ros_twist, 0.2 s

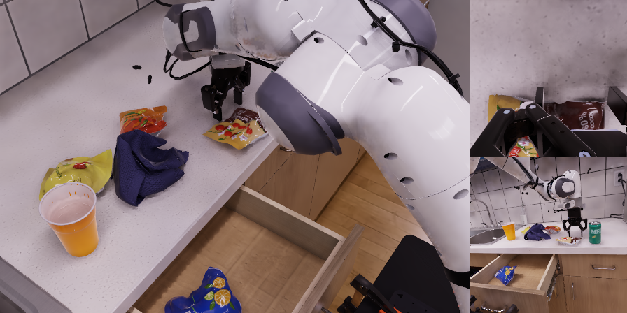R 654 -280 201, -2 -1 -100, -4 -100 1, 68. Camera 93 427 949, 43 -56 -71, -79 -61 0

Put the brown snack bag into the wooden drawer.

twist: {linear: {x: -0.027, y: 0.009, z: 0.000}, angular: {x: 0.01, y: -0.01, z: 0.09}}
gripper: {position: 0.068}
